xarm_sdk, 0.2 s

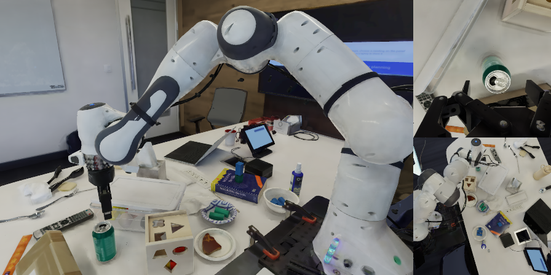R 579 361 174, 2 -2 -100, -96 27 -3, 88. Camera -98 565 661, 69 -64 -34, -67 -74 2
arm.set_servo_cartesian([579.3, 361.4, 173.6, -178.4, -0.7, -105.6])
arm.set_gripper_position(850)

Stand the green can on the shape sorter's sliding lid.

arm.set_servo_cartesian([576.0, 382.7, 147.1, -180.4, -0.2, -105.6])
arm.set_gripper_position(848)
